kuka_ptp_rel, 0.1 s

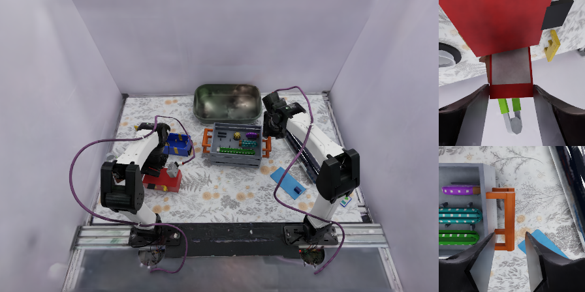R joints 23 101 91 -55 13 26, 372 -172 160, 47 -6 -88, -10 -99 1, 39. L joints -7 91 67 -76 -21 95, 249 370 115, -12 37 -92, -96 18 20, 55. Camera -196 38 975, 54 1 -84, 0 -100 -1

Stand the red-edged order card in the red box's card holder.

R: GRIP(39.1)
L: PTP_REL {A1 0.00, A2 -0.05, A3 -0.05, A4 0.07, A5 0.00, A6 -0.01}
L: GRIP(45.8)
